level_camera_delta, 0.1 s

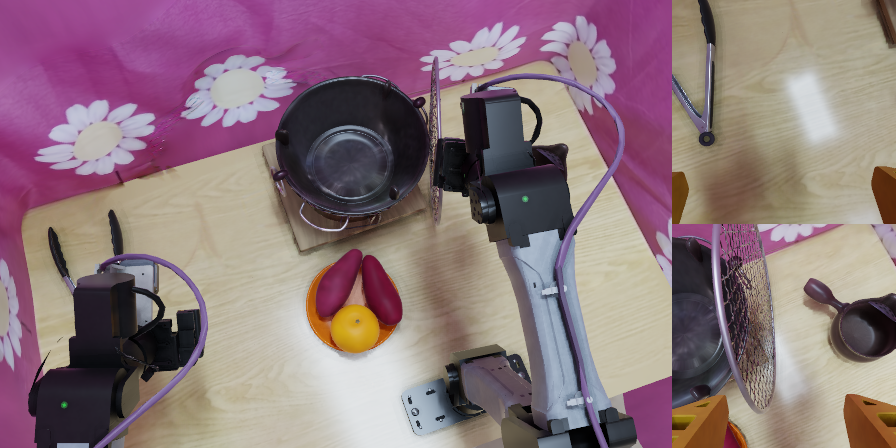R 181 793 398, 5 80 60, 100 0 -9, 55. L -239 855 192, -3 87 49, 100 0 6, 91. Camera 1078, 0 93 36, 100 0 0

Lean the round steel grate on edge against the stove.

R500499499500500500501 L500500500500500500501
